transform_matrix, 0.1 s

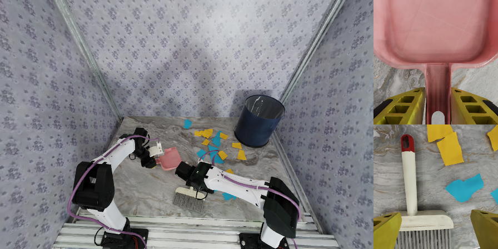R 220 -36 91, 32 -10 -94, -25 -97 2, 78. L 333 226 80, 7 -32 -94, -91 -41 7, 24. Camera -65 9 831, 68 4 -73, 4 -100 -2
right matrix: 0.915 -0.245 0.321 0.220 -0.224 -0.969 -0.103 -0.036 0.336 0.022 -0.941 0.091; gripper: 0.078
left matrix: 0.412 -0.908 0.072 0.333 -0.853 -0.412 -0.320 0.226 0.321 0.070 -0.945 0.080; gripper: 0.024

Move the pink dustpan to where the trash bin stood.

right matrix: 0.919 -0.239 0.313 0.219 -0.214 -0.970 -0.113 -0.039 0.331 0.037 -0.943 0.090; gripper: 0.079
left matrix: 0.591 -0.788 0.175 0.358 -0.737 -0.615 -0.279 0.256 0.327 0.036 -0.944 0.088; gripper: 0.014
